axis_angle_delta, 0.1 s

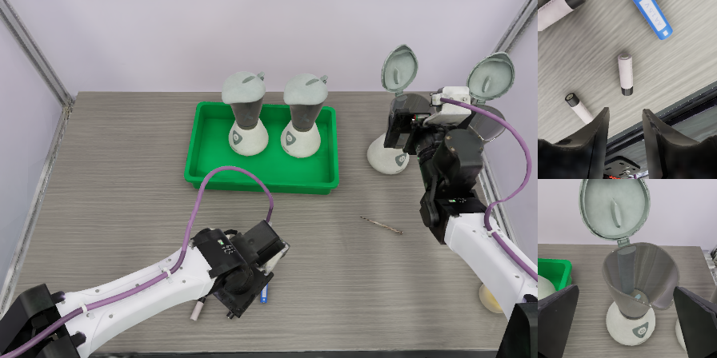R 490 -298 245, 100 -3 -6, -3 -100 4, 88. L 169 69 68, 8 -12 -99, -66 -75 3, 28. Camera -3 7 850, 50 -1 -86, -1 -100 1

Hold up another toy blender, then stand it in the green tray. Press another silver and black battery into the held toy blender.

right position: -2.4 -3.4 -1.3; rotation: -0.47 -0.74 -0.48 3.0; gripper: 8.9
left position: -0.5 1.2 0.0; rotation: 0.94 0.22 0.26 3.3; gripper: 2.8
